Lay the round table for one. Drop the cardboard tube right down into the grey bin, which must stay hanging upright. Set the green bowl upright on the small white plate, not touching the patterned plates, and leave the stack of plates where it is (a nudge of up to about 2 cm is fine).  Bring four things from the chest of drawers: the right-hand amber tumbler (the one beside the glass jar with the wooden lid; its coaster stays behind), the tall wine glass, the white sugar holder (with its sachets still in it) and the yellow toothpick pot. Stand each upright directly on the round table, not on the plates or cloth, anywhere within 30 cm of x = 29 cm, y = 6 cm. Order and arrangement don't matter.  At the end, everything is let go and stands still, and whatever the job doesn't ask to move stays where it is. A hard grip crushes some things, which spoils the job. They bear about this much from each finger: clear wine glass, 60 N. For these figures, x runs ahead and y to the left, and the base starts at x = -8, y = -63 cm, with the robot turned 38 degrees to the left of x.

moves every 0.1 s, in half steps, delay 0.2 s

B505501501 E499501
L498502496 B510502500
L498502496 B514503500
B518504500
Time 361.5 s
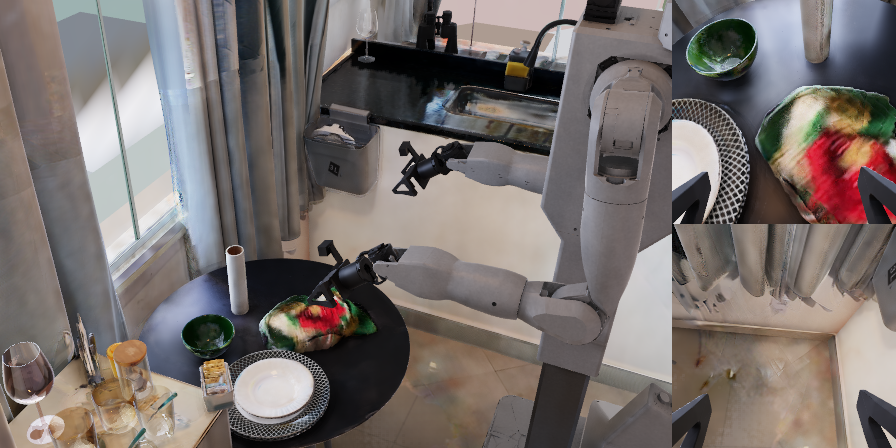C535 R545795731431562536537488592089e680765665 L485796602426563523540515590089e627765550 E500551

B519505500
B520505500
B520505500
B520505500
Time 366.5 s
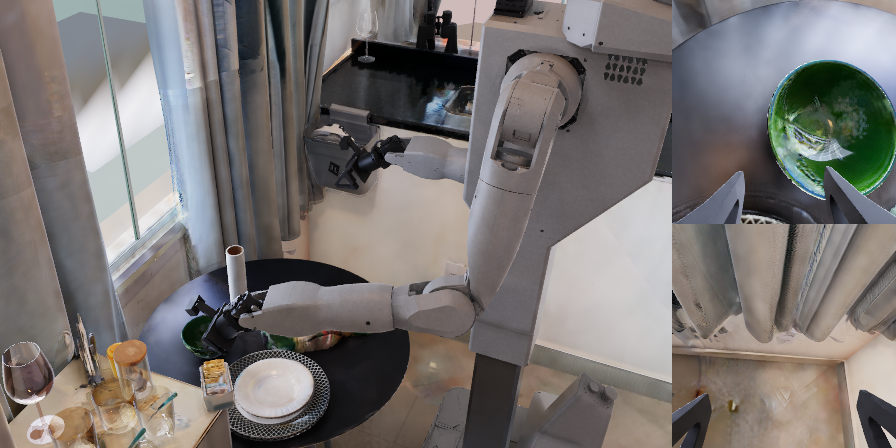C535 R502795740431562536537488592089e638765674 L421814576447576538533477591046e558758548 E500551

Le498496490
hold
L502504495
L500504496
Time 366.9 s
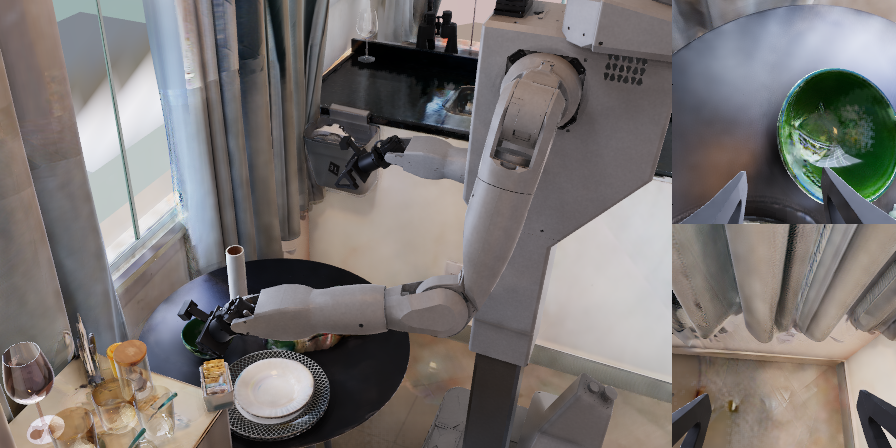C535 R502795740431562536537488592089e638765674 L419813576449576541532473591045e554757546 E500551

hold
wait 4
L491516509
L481532517
L471548528
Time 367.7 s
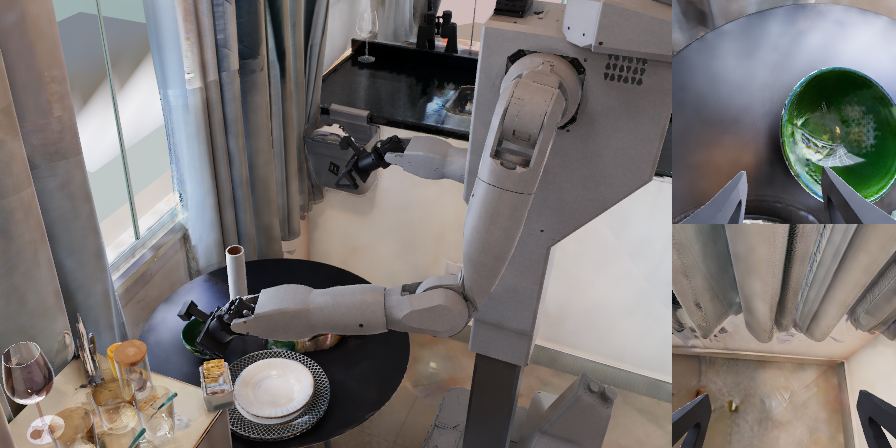C535 R502795740431562536537488592089e638765674 L419814575449576540532473591045e553757547 E500551

L462548537
L462544537
L467536533
L472526526
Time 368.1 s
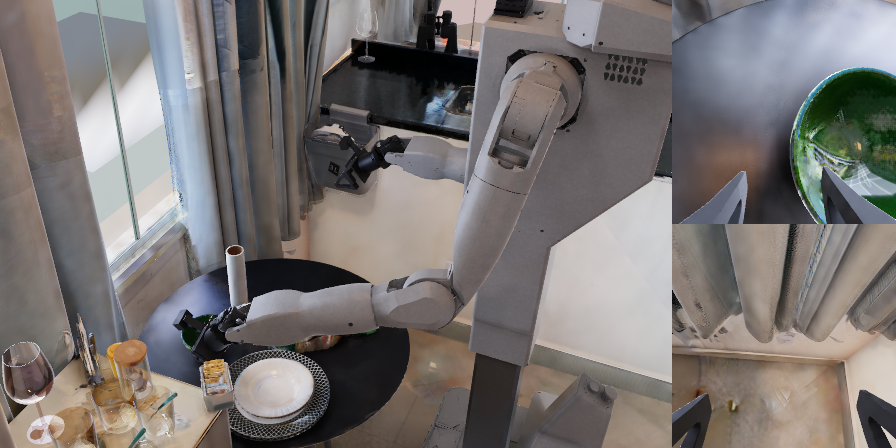C535 R502795739431562536537488592089e638765674 L414824578449577539532474591045e547755551 E500551

L477522521
L485510516501500502492
L492500512501500502492
L498498510500502500485
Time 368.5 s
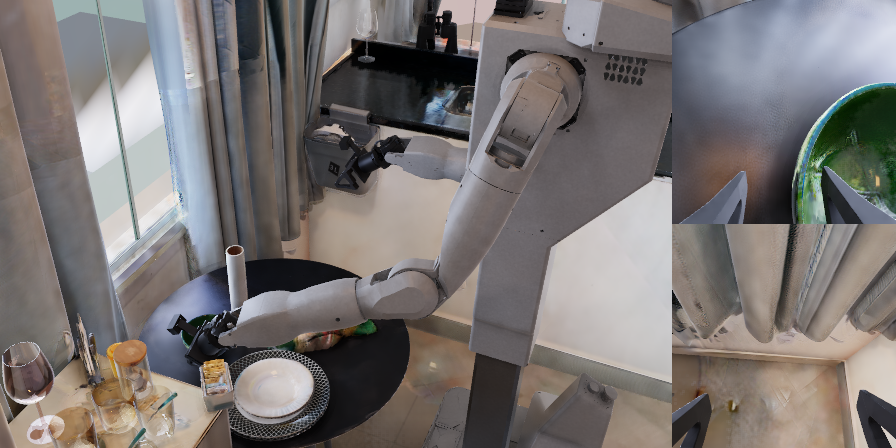C535 R502795739431562536537488592089e638765674 L409830581449577539531474591043e540752556 E500551

L499498507500502500485
L500498504500500500485
L498496505501500502485
L502500504500500500488
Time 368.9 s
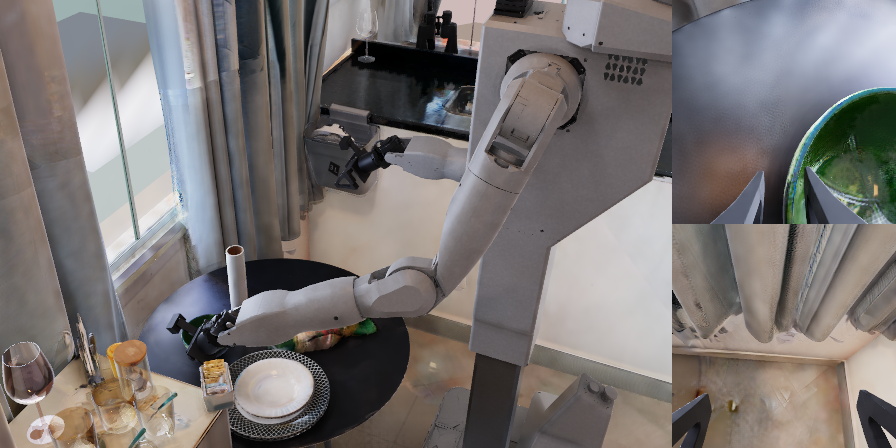C535 R502795740431562536537488592089e638765674 L409830583449576539532474591022e539752556 E500551

L501500502500500500491
L500500500500500500492
L500500500500500500495
L500500500500500500495
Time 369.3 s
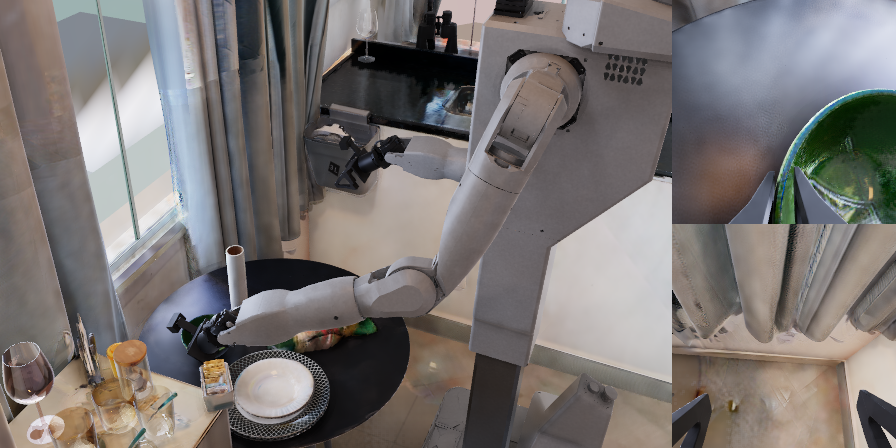C535 R502795740431562536537488592089e638765674 L409830583449576540532474591012e539752557 E500551

L500484500
L500468500
L499442503
L496424502
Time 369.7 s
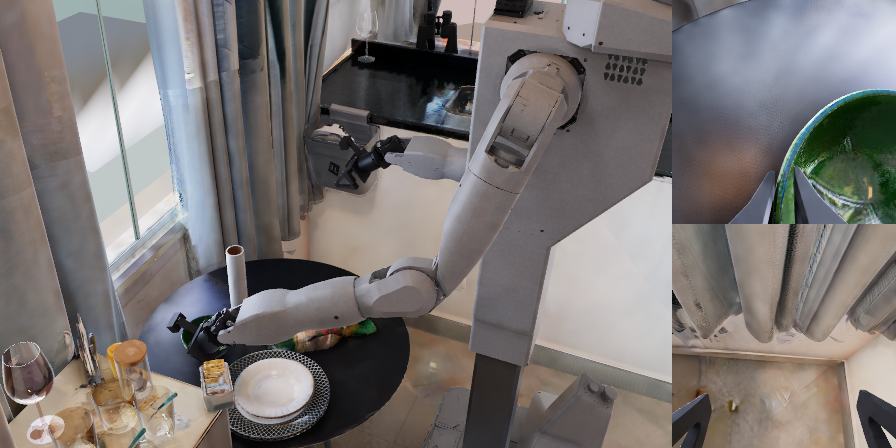C535 R502795740431562536537488592089e638765674 L410829583450577538532475592012e540752556 E500551

L491420504
L488428503
L491456500
L496478500e500498485
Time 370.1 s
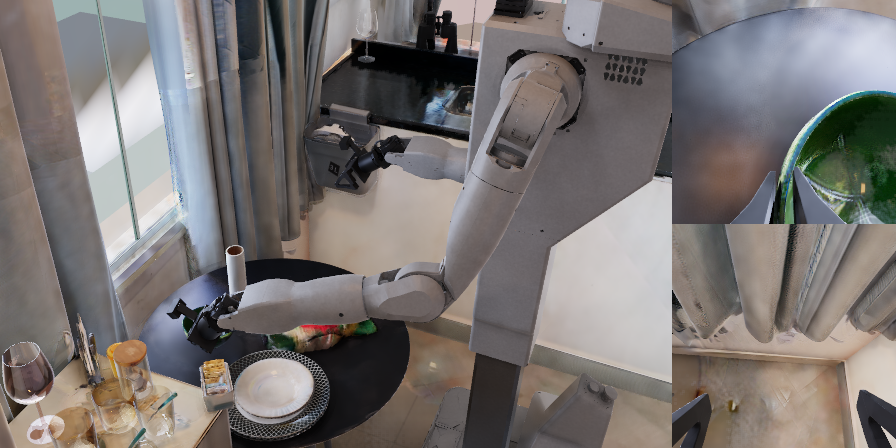C535 R502795740431562536537488592089e638765674 L411819584450578538532475592011e544754554 E500551

L497492499e499498487
L495490498
L495490502
L494488505
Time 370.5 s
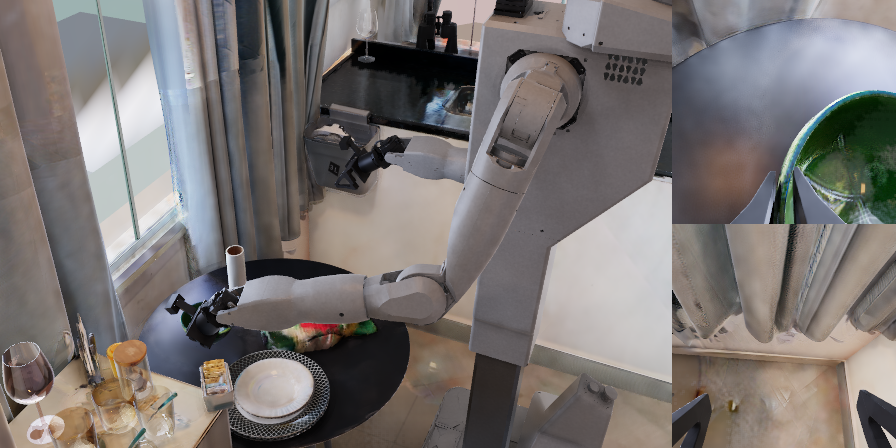C535 R502795739431562536537488592089e638765674 L410816583450578538531475592011e544754552 E500551

L494490505
L495490502
L495492502
L496494502
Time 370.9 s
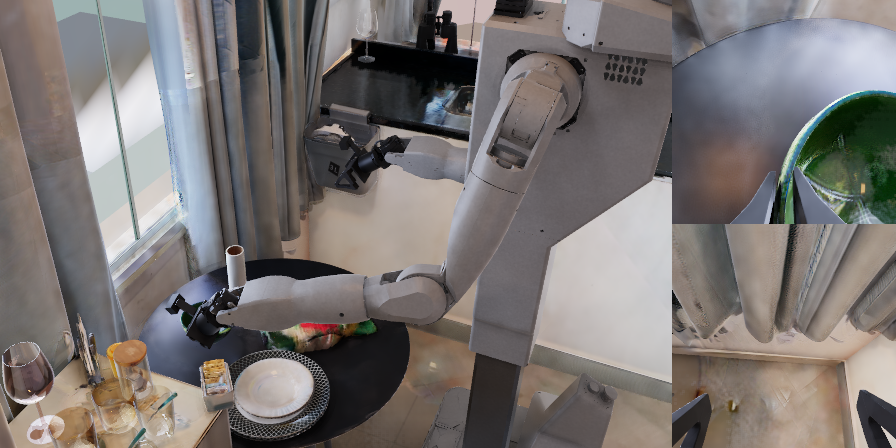C535 R502795739431562536537488592089e638765674 L410816583450577539532475591011e544754552 E500551

hold
hold
hold
hold
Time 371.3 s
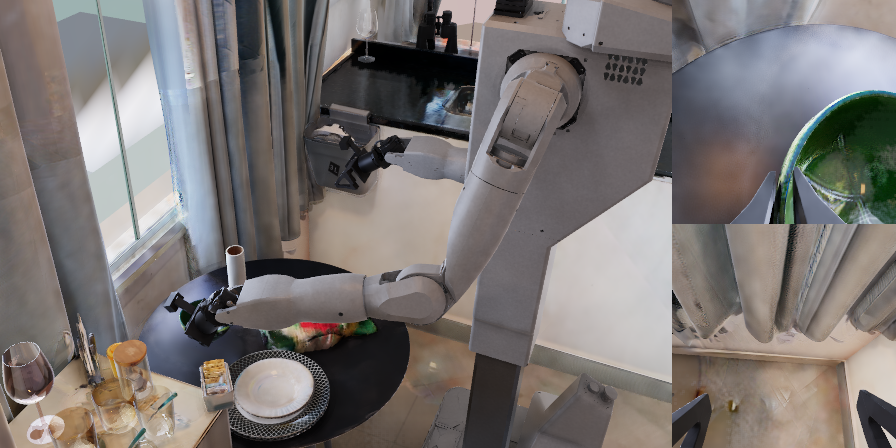C535 R502795739431562536537488592089e638765674 L410815583449577539532475591011e545754552 E500551

L524502485500496500490
L546502470500494500490
L582506448499488498490
L610520432498486495490
L629520426498484496490e638534461
L638518422501482497490e647526461
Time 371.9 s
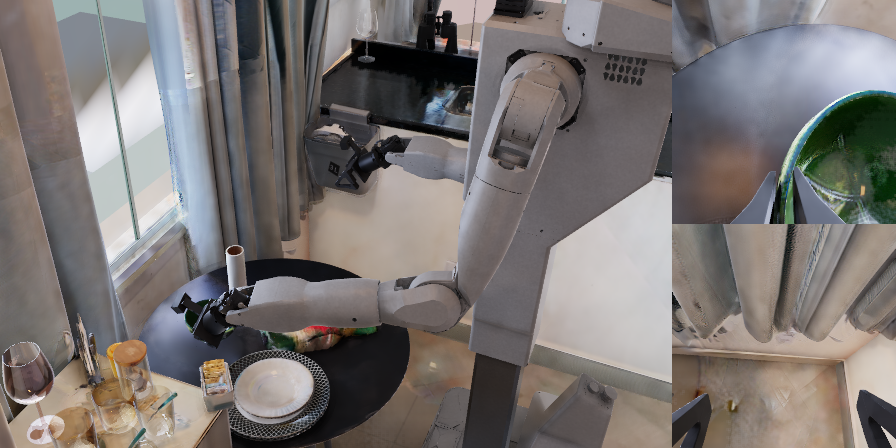C535 R502795740431562537538488592089e638765674 L416812577446576537528475593011e554757549 E500551

L644514410499480498490e654520462
L649508397499478498490e660512464
L653508388498478496490e663502463
L656508378498476496490e663494463
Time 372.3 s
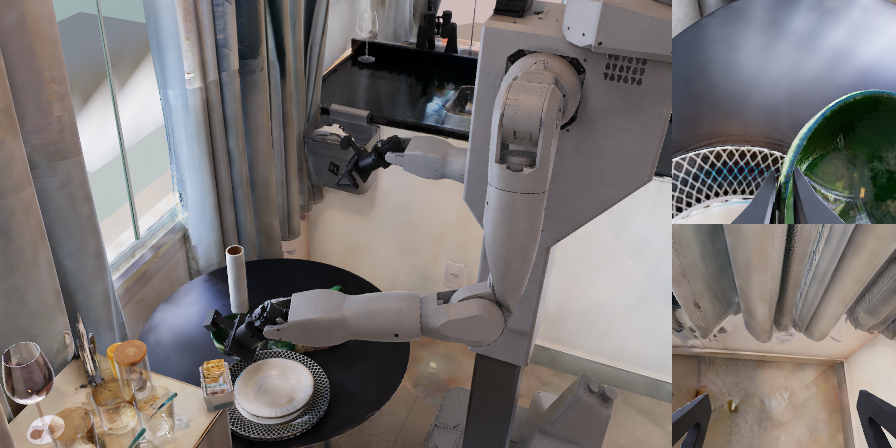C535 R502795740431562537538488592089e638765674 L436813565443576532518474595011e575761544 E500551

L621526381498480496490e622488460
L585544388498484496490e582484458
L548560427498490496490e538488467
L515554471
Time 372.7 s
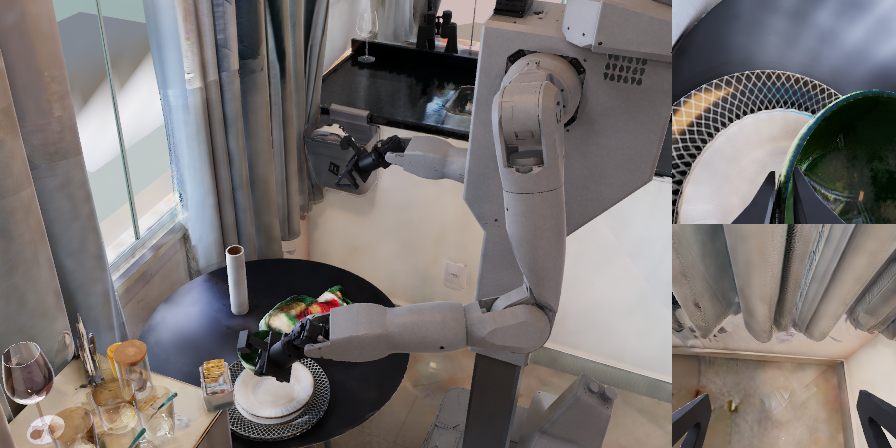C535 R502795740431562537538488592089e638765674 L455815548440576526507473596011e594761539 E500551

L497536499
L497530508
L499520503500502500528
L505514496497500497528e500496489
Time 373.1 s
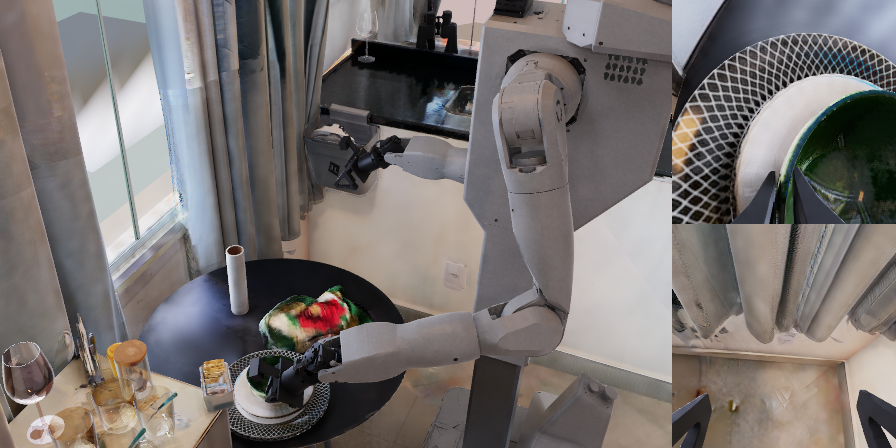C535 R502795739431562536537488592089e638765674 L458823540439576523503473596011e598760535 E500551

L508512494497500497523
L510514493497500497505
L512516492
L515516493
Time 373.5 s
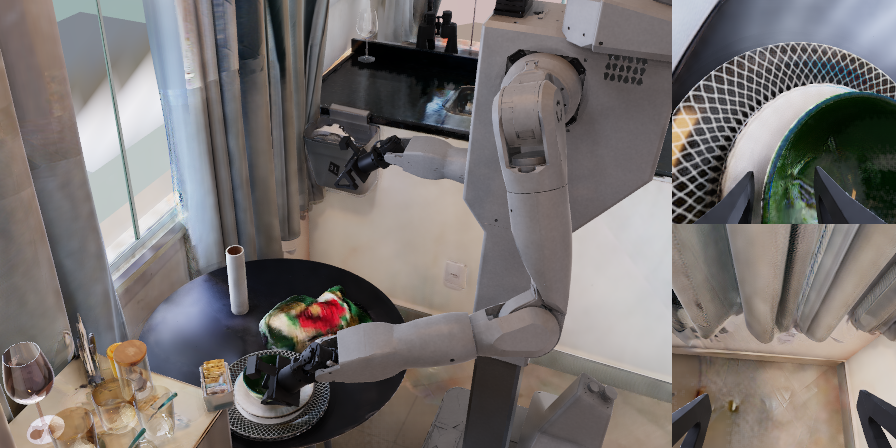C535 R502795739431562536537488592089e638765674 L457823541438575524504472596036e597760534 E500551

L511512495
L507508497
L502504499
hold
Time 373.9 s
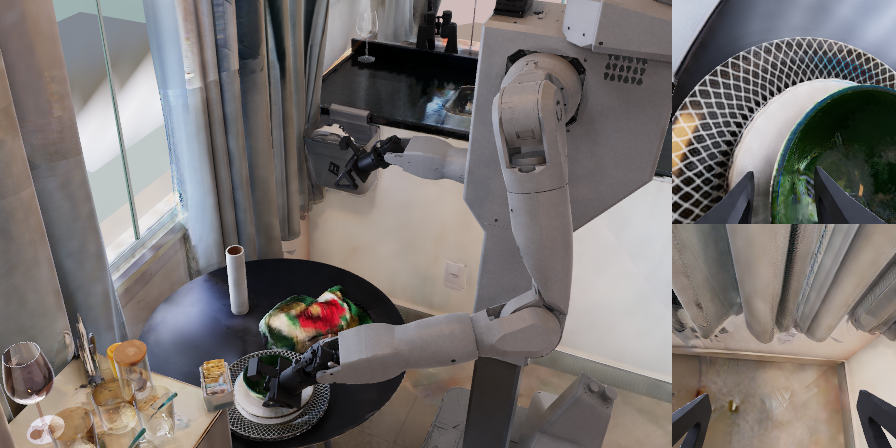C535 R502795739431562536537488592089e638765674 L458824540439576523504474596036e597759534 E500551

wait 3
R487496475498494501500 L511478495
R474494452498490501500 L523456492
R455492415496482502500 L529426487500500500506
R438484392497476503500 L530414480500500500506
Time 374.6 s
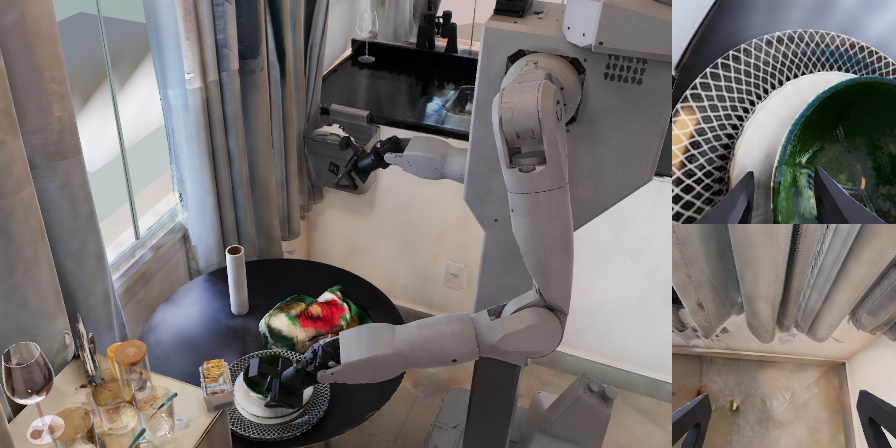C535 R501795737430562535536488593089e638765674 L459823541440577523504474597036e598759533 E500551

R430480378495472504500 L516400477501500502521e528478455
R429478378495472504500 L504392474501500502518e513476446
R429480383495474502500 L495406474498502501520
R429480383496474502500 L488422473497500503512
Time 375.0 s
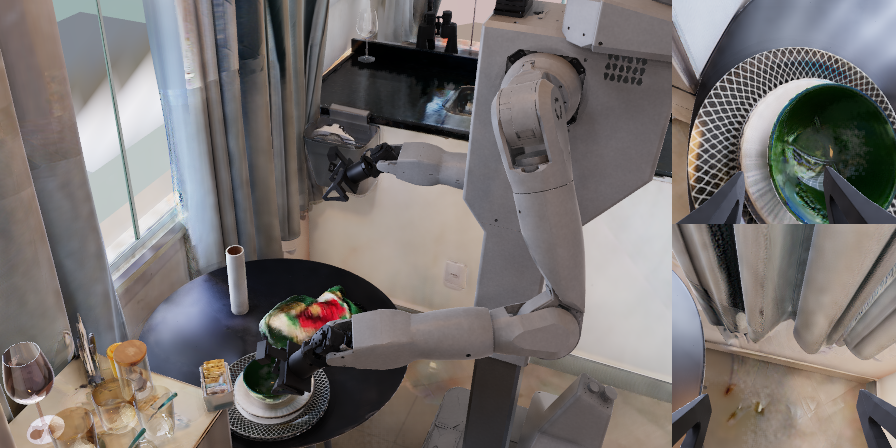C535 R490793715424562521519491598089e635765673 L464807538441577524503473596052e604757529 E500551

R428482379496474502500 L492460493501500502507e496482462
R427480377495472504500 L498488505e500478456
R428480379495472504500
R428480381495474504500 L500498491
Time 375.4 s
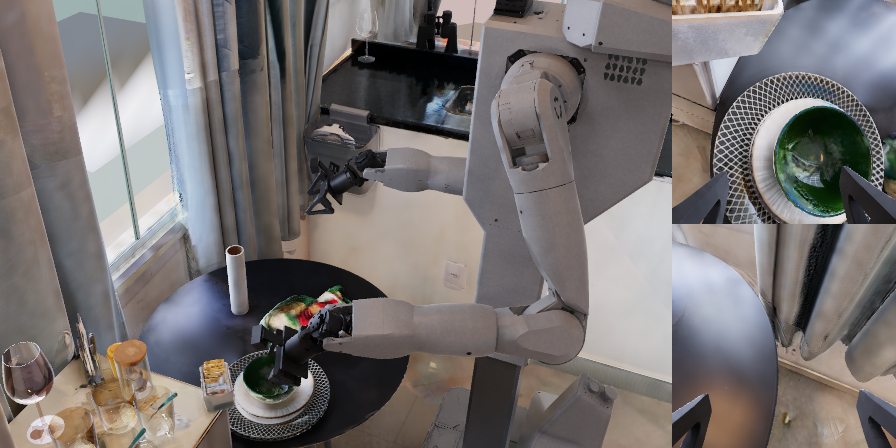C535 R476790690421561504501495600089e627764672 L463794535440576524503473596067e604754522 E500551

R427478382495474504500 L498496496e500478461
R424476376495472504500 Le497472451
R427476384495474504500 L501498497
R432476393497476503500 L499498494
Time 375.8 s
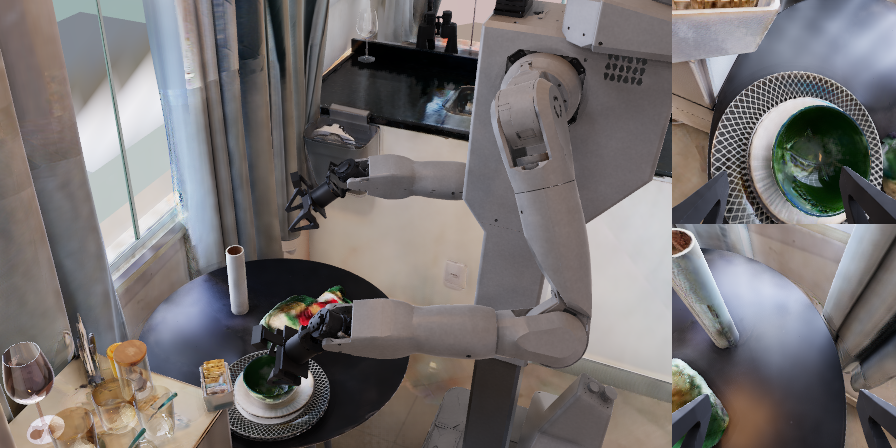C535 R464788666421560486482499598089e615763671 L463794535440576524503473596067e604751517 E500551

R447480417497482503500 L500502504e496472458
R459484438497486503500 L501502506e493464442
R478490471499494503500e475492509 L503500497
R490496492e489496514 L498496486
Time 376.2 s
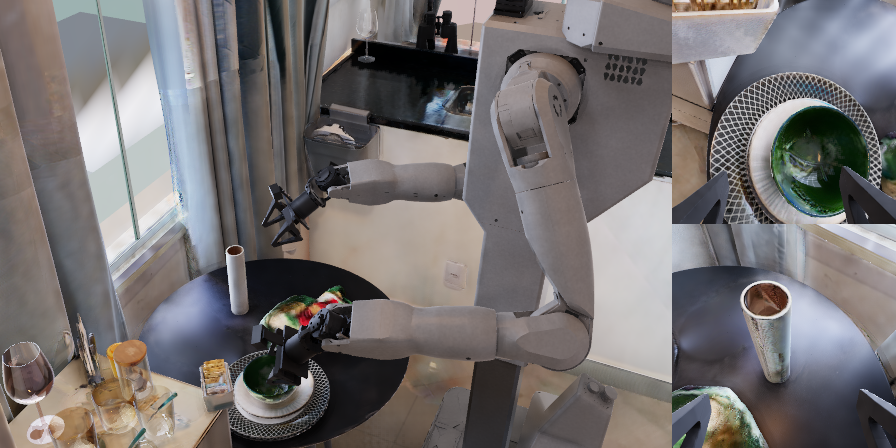C535 R452784645423558472467501594089e603760669 L463794535440576525504472596067e604748511 E500551

R499502507 L500502504
R500502509 L502506510
R499500507 L502502504
R498500505
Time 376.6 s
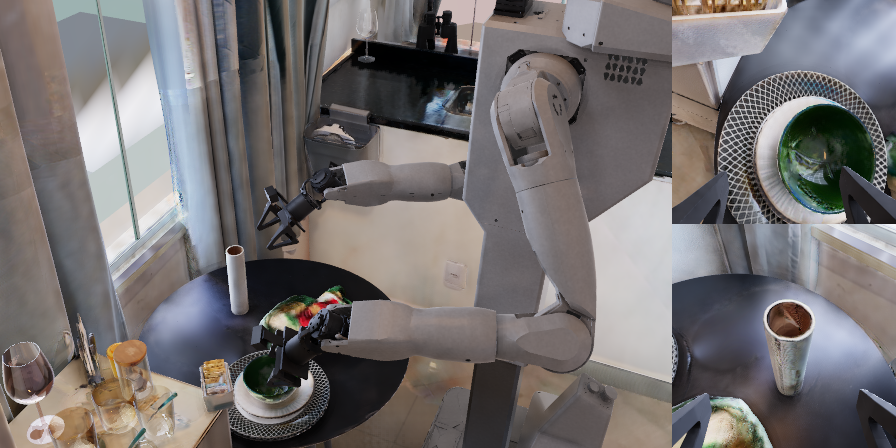C535 R451784641424557470464501593089e600759669 L463794533440577523504474596067e603745507 E500551

hold
hold
hold
hold
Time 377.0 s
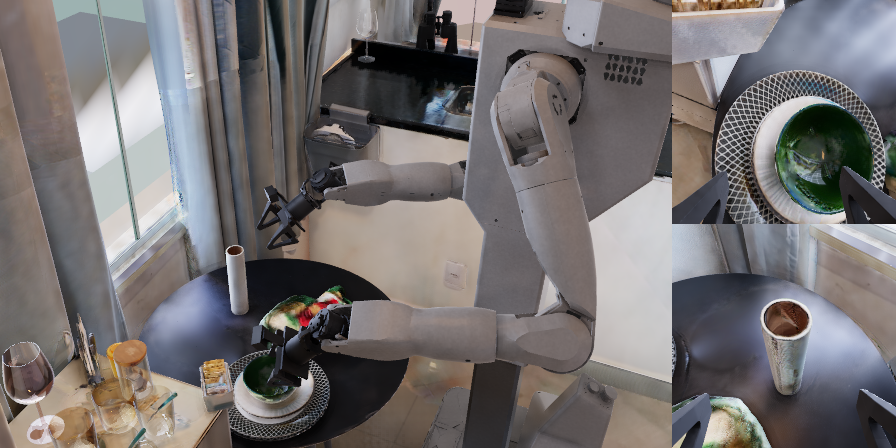C535 R451784642424557470464501593089e599759669 L463794533440576523504474596067e603745506 E500551

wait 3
R479512492
R458526484
R437540478
R427536465
R432532465e426466492
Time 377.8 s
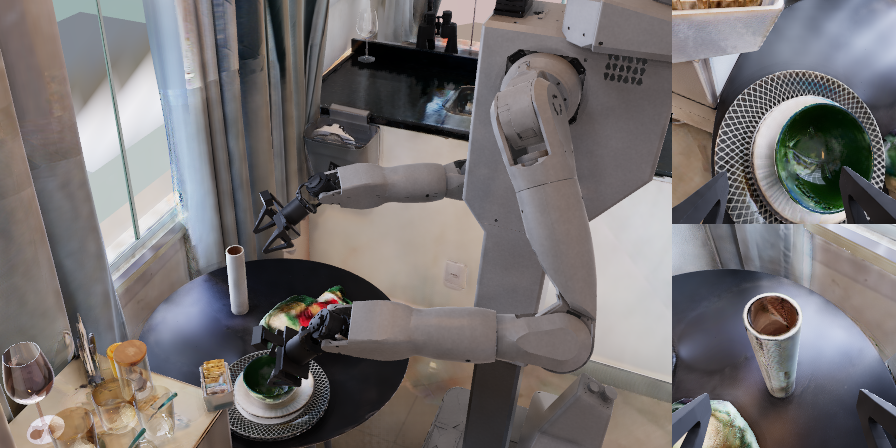C535 R446789643424558472465500594089e596758669 L463794533440577523504474596067e603745506 E500551

R441530467e432466500
R454524475
R460522494
R481510491500498500495
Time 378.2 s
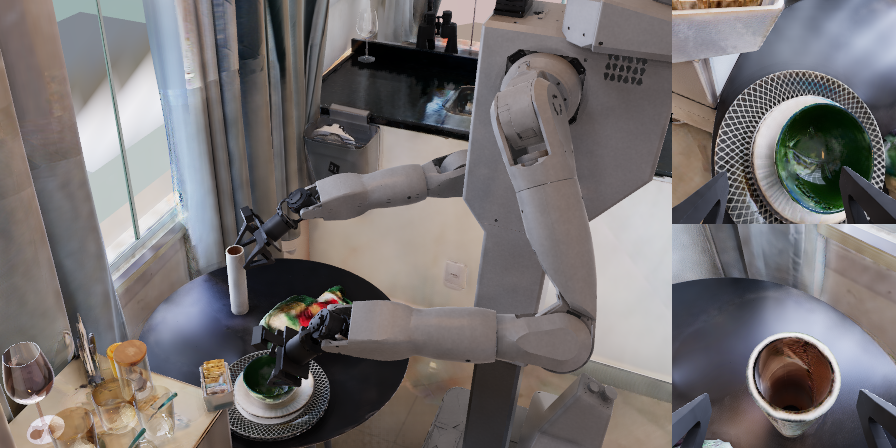C535 R434796635424557470464501593089e583752666 L463794533440577523504474596067e603745506 E500551

R494504492500498500495
R499498492500500500492
R501500493500500500492
R500500491499498498492
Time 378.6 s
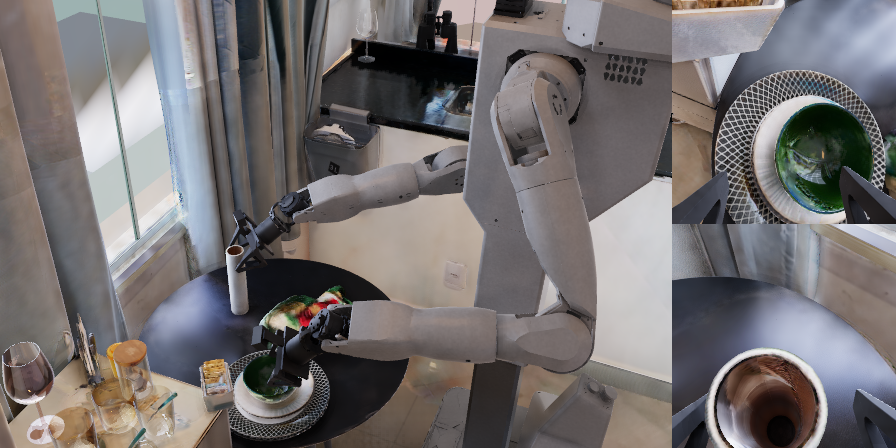C535 R430799637423558471465500594083e578749665 L463794533440577523503474596067e603745506 E500551

R501500493499498498492
R500498496500500500492
R500498496500500500492
R501502497500500500492
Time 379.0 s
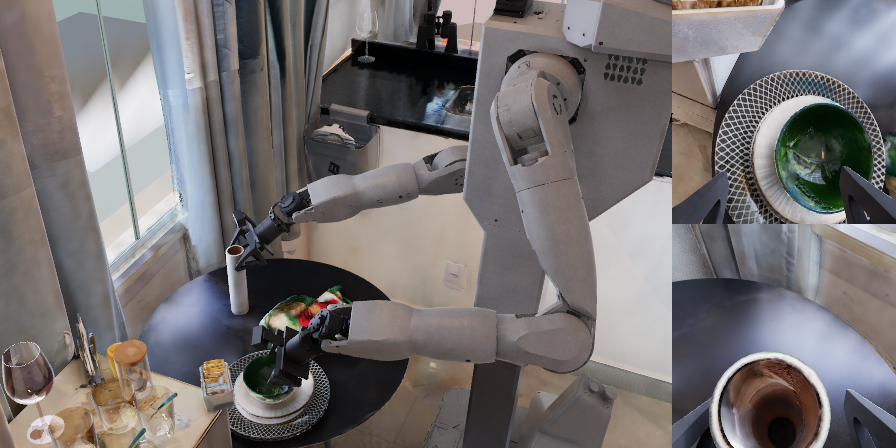C535 R430798636423557471465500594072e578749665 L463794533440577523503474596067e603745506 E500551

R502502499500500500492
R502500499500500500492
R501500502500500500492
R501500502500500500492
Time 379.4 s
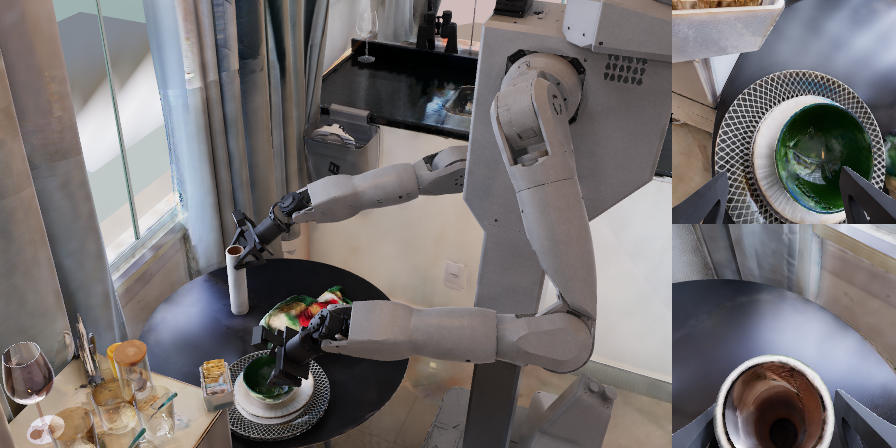C535 R430798636423557471465500594060e578749665 L463794533440577523503474596067e603745506 E500551

R500500500500500500492
R500500500500500500492
R500500500500500500492
R501500502500500500495
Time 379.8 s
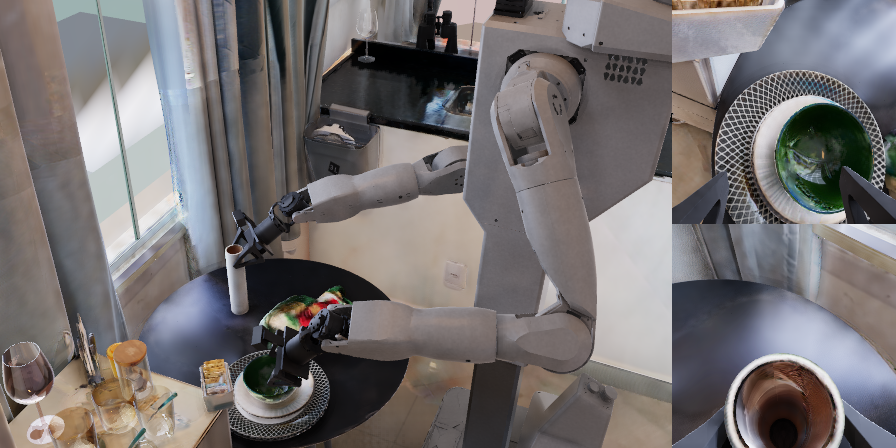C535 R430798636423557471465500594049e578749665 L463794533440577523503474596067e603745506 E500551

R500502500500500500495
R500482500500500500506
R500464500
R498434501e503502531
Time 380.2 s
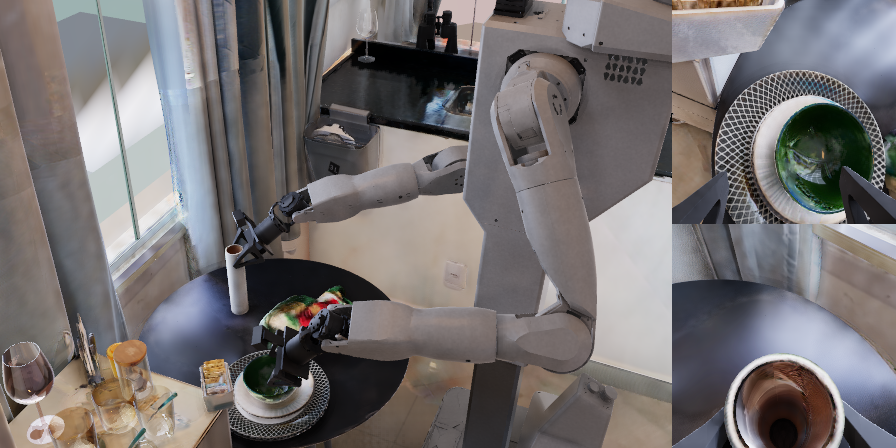C535 R430798636423557471465500594048e578749665 L463794533440577523503474596067e603745506 E500551

R500418500e501500537
R498422510
R492428517
R494460507
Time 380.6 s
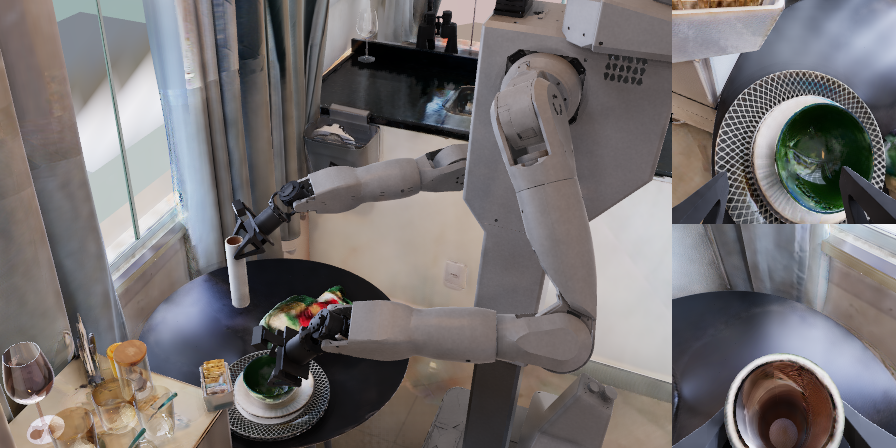C535 R431784633424557470464501593048e579750669 L463794533440577523503474596067e603745506 E500551

R499488503
hold
R501504502
hold
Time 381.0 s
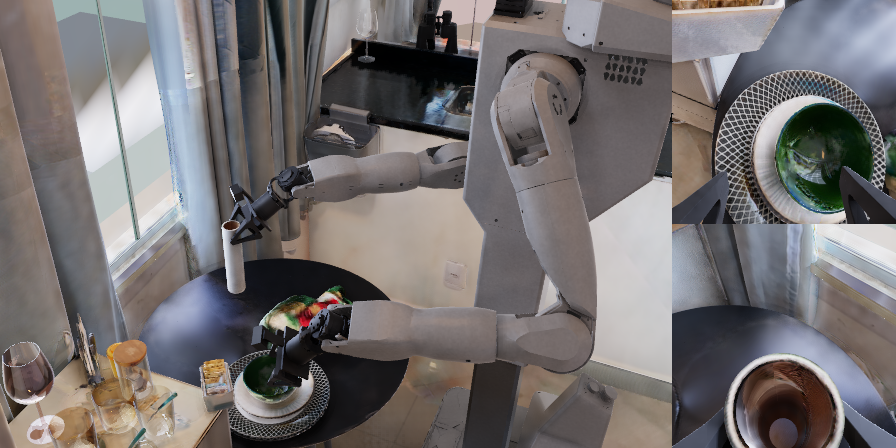C535 R430778634423556470464500593048e578749670 L463794533440577523503474596067e603745506 E500551

hold
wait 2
R511496526500504500500
R524494548500508500500
R540490585500514500500
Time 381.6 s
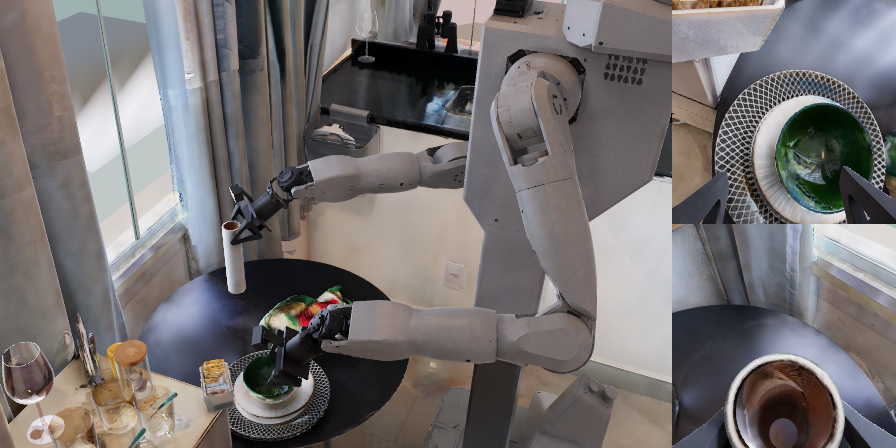C535 R430778635423557470464500593048e579750671 L463794533440577523503474596067e603745506 E500551

R553496608499518498500
R563496621500520500500e573528555
R567494625502520499500e575526554
R568490627502520499500
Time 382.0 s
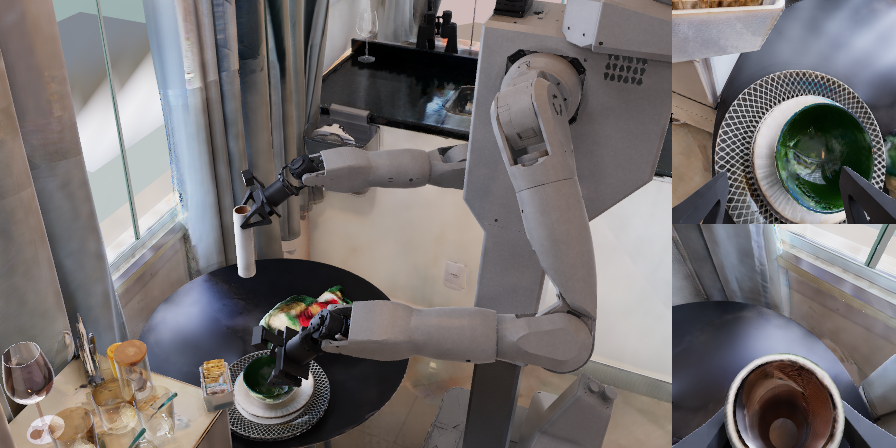C535 R437775651420556478474501597048e588754676 L463794533440577523503474596067e603745506 E500551

R565488629500522500500
R565490620500520500500
R566492617499520498500
R564490618500520500500
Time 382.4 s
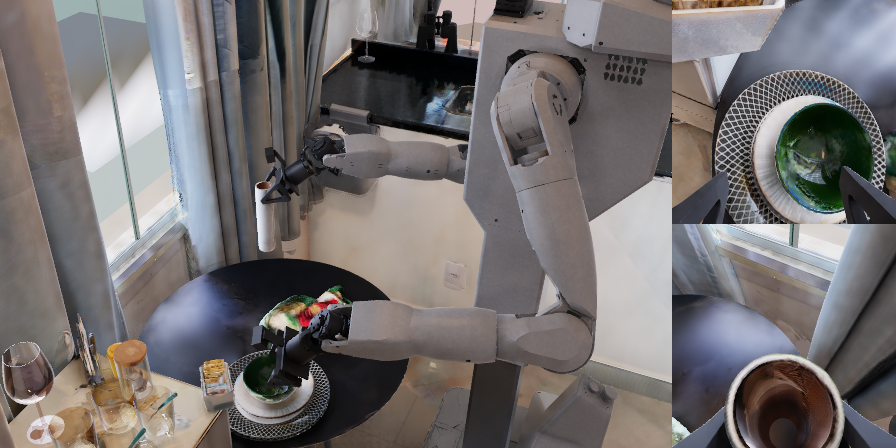C535 R449772677418556490489500599048e601758685 L463794533440577523503474596067e603745506 E500551

R562488623502520499500e556504541
R560488624502520499500e553500544
R559486627502520499500
R556484630500520500500
